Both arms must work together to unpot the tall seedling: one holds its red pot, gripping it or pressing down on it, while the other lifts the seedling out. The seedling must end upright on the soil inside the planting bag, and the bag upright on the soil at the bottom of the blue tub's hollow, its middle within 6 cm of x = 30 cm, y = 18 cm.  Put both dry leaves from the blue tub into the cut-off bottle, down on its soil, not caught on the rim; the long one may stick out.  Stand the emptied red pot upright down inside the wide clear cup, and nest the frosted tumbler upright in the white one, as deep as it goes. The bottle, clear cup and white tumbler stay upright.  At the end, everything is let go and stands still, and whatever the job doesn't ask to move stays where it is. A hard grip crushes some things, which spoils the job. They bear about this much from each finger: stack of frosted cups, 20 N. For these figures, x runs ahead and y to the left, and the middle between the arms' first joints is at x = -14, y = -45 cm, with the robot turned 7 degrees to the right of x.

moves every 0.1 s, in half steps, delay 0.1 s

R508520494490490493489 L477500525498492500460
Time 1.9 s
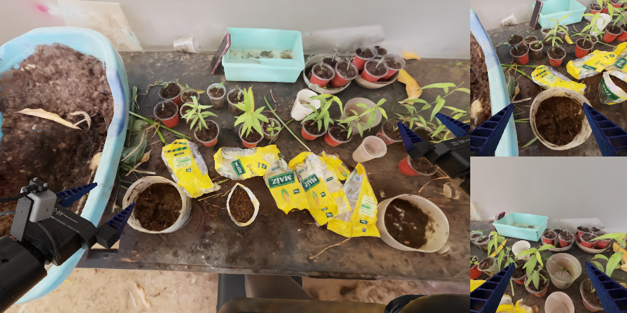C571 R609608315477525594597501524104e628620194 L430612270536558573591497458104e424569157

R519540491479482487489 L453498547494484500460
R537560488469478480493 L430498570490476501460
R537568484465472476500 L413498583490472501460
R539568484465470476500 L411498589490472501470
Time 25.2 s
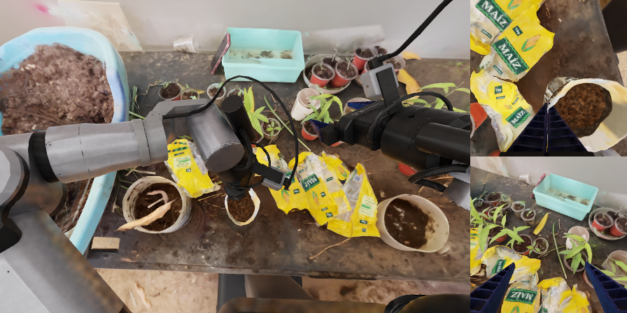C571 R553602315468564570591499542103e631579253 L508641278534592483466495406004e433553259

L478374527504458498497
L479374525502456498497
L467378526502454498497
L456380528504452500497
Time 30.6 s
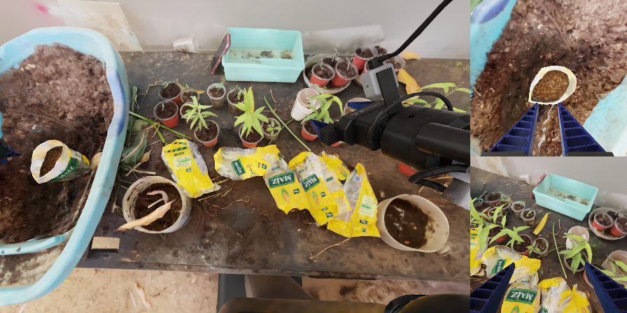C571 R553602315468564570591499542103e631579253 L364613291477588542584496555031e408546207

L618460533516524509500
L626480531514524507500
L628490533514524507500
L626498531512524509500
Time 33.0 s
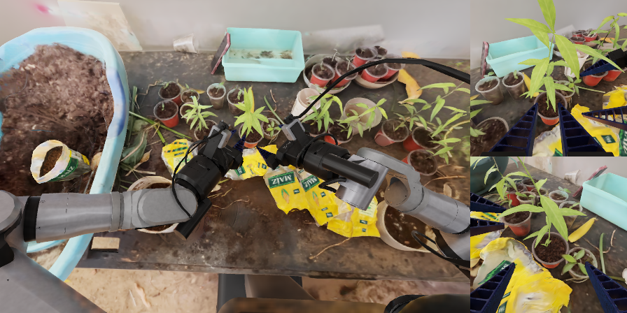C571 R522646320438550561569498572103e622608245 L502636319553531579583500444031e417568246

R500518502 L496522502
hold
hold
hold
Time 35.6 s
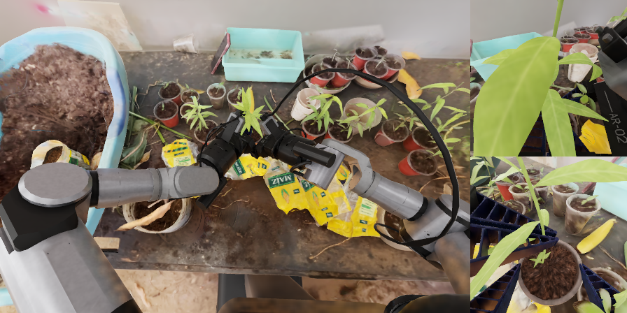C571 R510662331436549559567499574083e606613251 L511646334553531579583500444006e429577258

L500434500
L500418502
L502408502
L502410500
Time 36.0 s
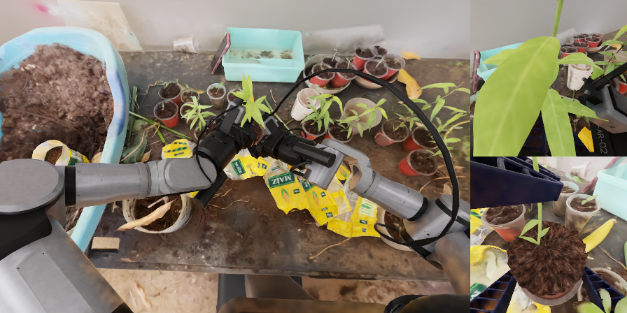C571 R510662331436549559567499574083e606613251 L511633334553531579583500444006e426568256

L488412491
L479412483
L452418463
L433418446
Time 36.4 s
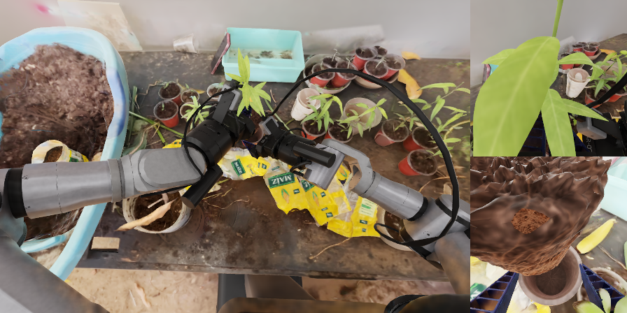C571 R510662331436549559567499574083e606613251 L507616331553531579583501444006e421556248

L413428445502496500495
L413430445502494500495
R500500500500500500517 L400440454500486500495
R500500500500500500517 L394446466502482498495
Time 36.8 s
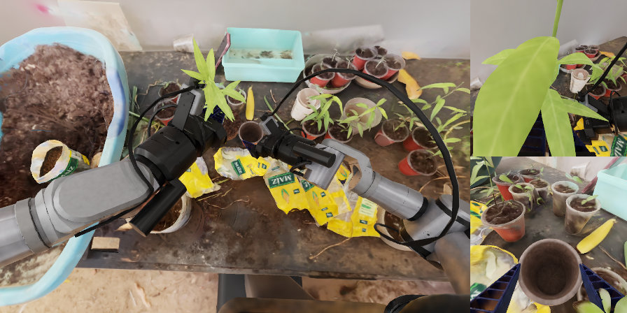C571 R510662331436549559567499574084e606613251 L489602320550531581585501447006e411548224

R500502500500500500515 L387456478502476498495
L381460487502470500495
R502478498 L378466491502466500495
R502452496 L376470493502466500495
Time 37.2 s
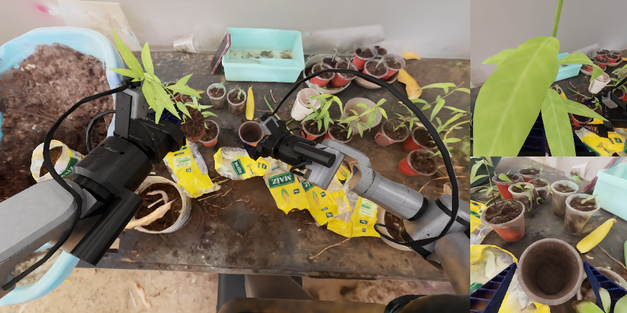C571 R511662331436550559567499574099e607612251 L465594316534530589593501464006e409546201

R514444503486500493460 L376474491500466500495
R526456507473498484460 L372474491500464500495
R539470518463498476460 L372478489502464502495
R549488521452498471460 L371482485502464502495
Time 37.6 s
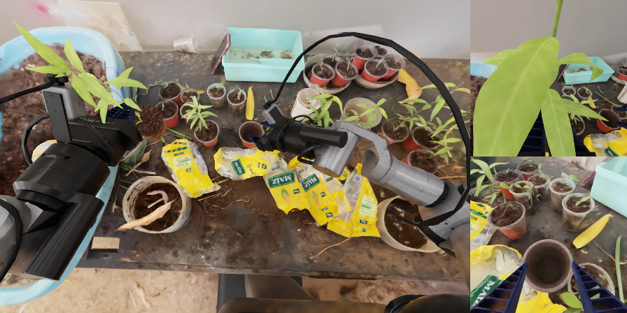C571 R515655331440563549567505574060e608602258 L439589314511530595599500488006e412543188

R547492525457500474469 L371488479500464500495
R537492524467500480485 L369490477500464500495e508512464
R517496511483500489500 L369494475500466502495e504520470
R504494508 L373492475502466500495
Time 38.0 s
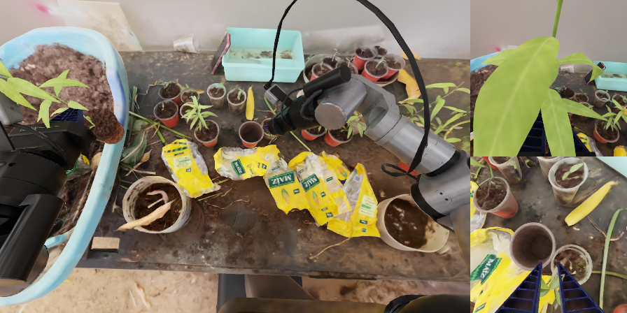C571 R524654334452583528567514573024e599589267 L413587309487531594599501514006e414543181

R494498498 L371494473502464500495
R496498498 L371496471502464500495
R496498500 L371496471502464500495
R496498500 L369496471502464500495
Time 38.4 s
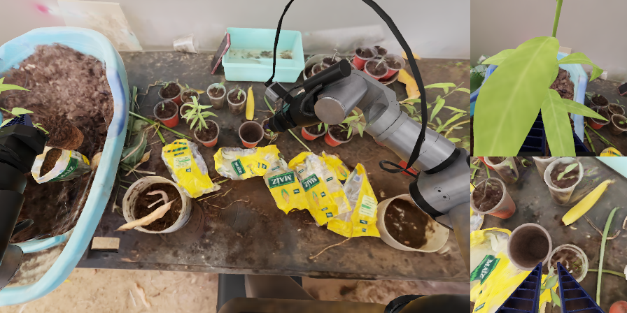C571 R524654334453584528568514572024e598588268 L387587304464530588593501538006e414545179

L377514475500464500495
L381530479500464500495e476536527
L411540487500472500495e476540527
L436542492502478500495
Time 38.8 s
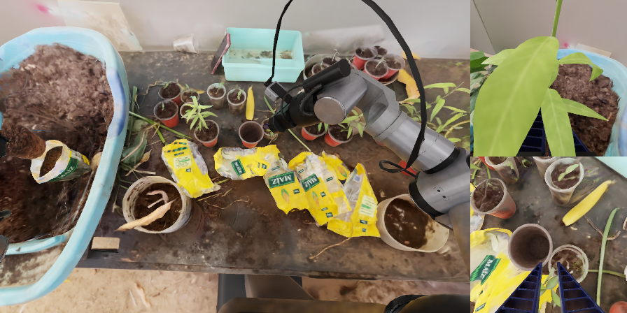C571 R524654334453584528568514572024e597587268 L363591298443530576580501560006e412548182

L472526498500490500495
L490506499
L498496502
hold
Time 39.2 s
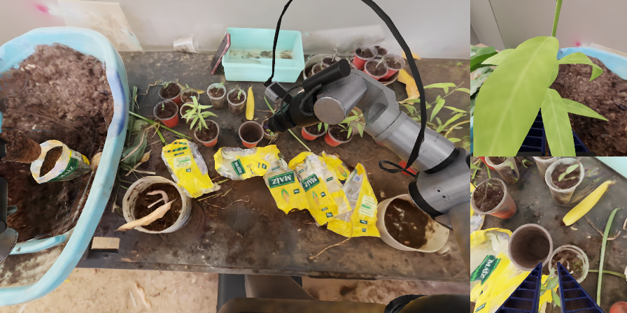C571 R524654334453584528568514572024e597588268 L357596298438530572576501565006e410551186

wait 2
R487518509502492504500 L498522504
R475534521504482506500 L496548506
R477544521502488504500 L498564502
R481540519500496502500 L500560500
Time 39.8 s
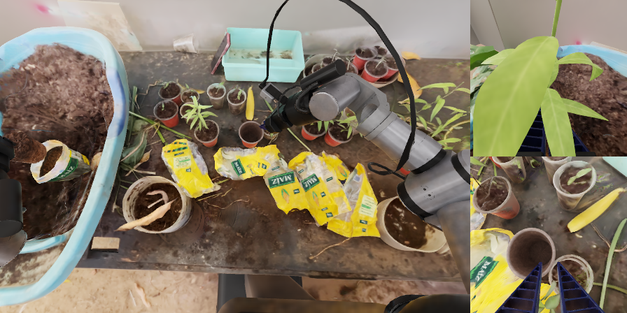C571 R520658336449582525561514578024e592589268 L357602299438530572576500565006e409553188

R483528513 L500560498
R489520509 L498560498
R496510508 L498554498
R498502504 L498546500
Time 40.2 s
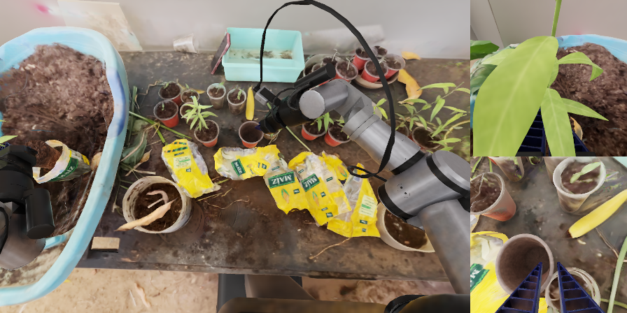C571 R517664338448582524559515579024e584591268 L357614299438530572576500565006e407557191

L498532500e496524508
L498522498e496522502
L498516498
L498516498
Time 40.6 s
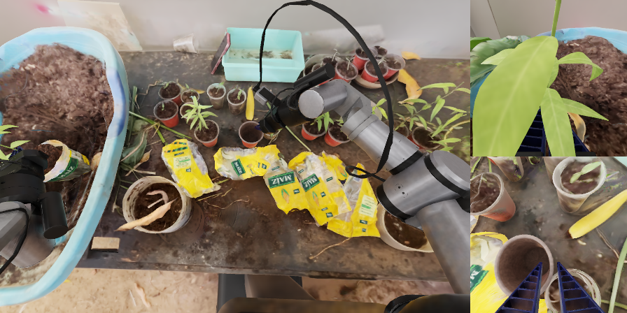C571 R517664338448582524559515579024e583591268 L357620299438530572576501565006e406561193

R500500500500500500477 L498510500500498502531
R500500500500500500477 L498502500500498502531
R500500500500500500490 L500502500500500500522
hold
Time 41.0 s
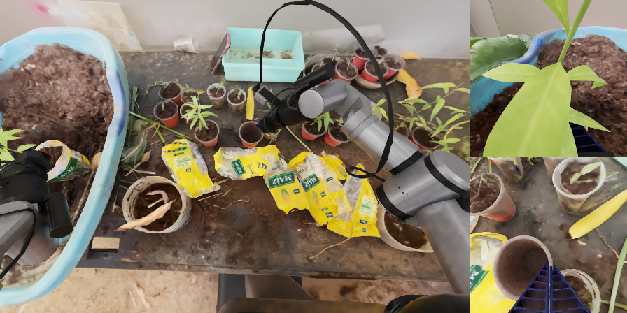C571 R517664339448582524559515579004e584591268 L357621299437529572576501565034e406561193

hold
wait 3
R500474500 L511496487
R500448500 L521490475
R502426504502502500497 L528486467498500498500
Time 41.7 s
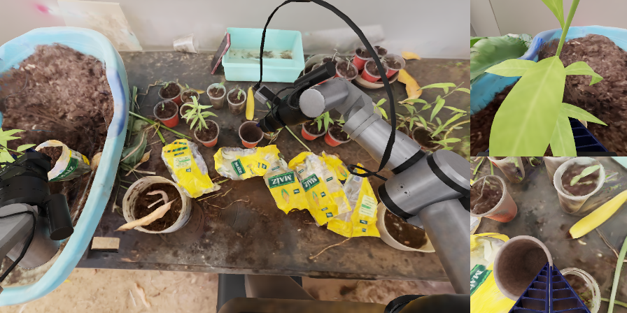C571 R517661338448582524560516579004e585590269 L358621297437530572576501565036e407561191

R504422502502506500497 L532482466496500496500
R508402502502510500497 L543474454490500491500
R510386501502514498497 L551468445485500487500
R510374503502514498497 L555462441485502487500
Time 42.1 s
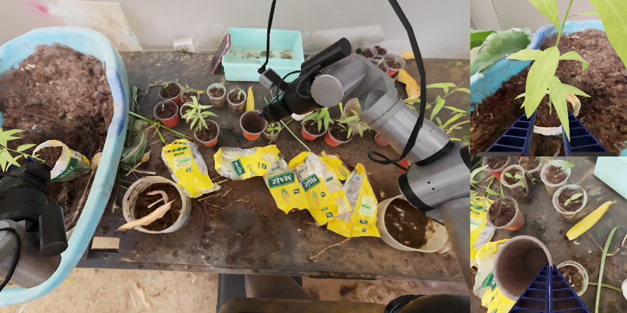C571 R518643339449582527565516574004e591582270 L365618288438537569575501566036e410557182

R508374502502514500497 L557462441485502487500
R514376505502516500497 L547468451487502489500
R516376503502518500497 L538472462488502491500
R536384504502520500497 L519484481494502496500e517484481
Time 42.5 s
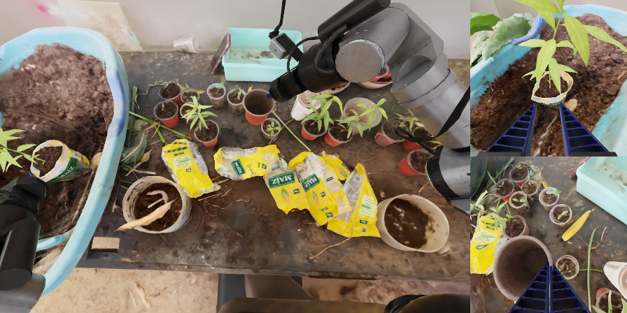C571 R521618339454582534574515565004e595570271 L375611276443550565575500566036e417546172

R556390505500520500497 L506492496e504504492
R588418511500522500497e539470490
R604438512502524500497e551484487
R618472510500522500497
